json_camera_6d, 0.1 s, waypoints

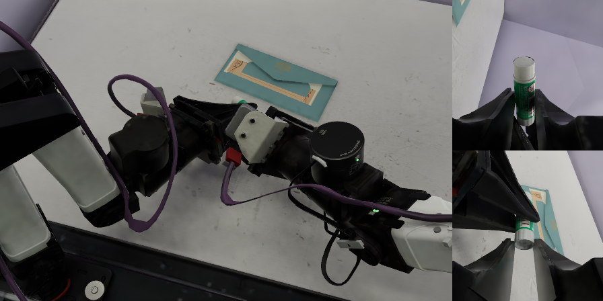R 58 -37 677, -57 -54 62, 51 -82 -24, 19. L 31 -57 706, 67 -59 46, -13 -70 -70, 19. Camera 702, 0 -52 -86
{"right": {"position": [0.058, -0.037, 0.677], "rotation": [-0.642, -0.185, -0.744, 0.514, -0.824, -0.239], "gripper": 0.019}, "left": {"position": [0.031, -0.057, 0.706], "rotation": [-0.734, -0.407, 0.544, -0.134, -0.698, -0.703], "gripper": 0.019}}

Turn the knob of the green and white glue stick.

{"right": {"position": [0.059, -0.037, 0.679], "rotation": [-0.794, 0.155, -0.588, 0.219, -0.830, -0.513], "gripper": 0.013}, "left": {"position": [0.030, -0.059, 0.705], "rotation": [-0.734, -0.403, 0.547, -0.138, -0.700, -0.701], "gripper": 0.000}}
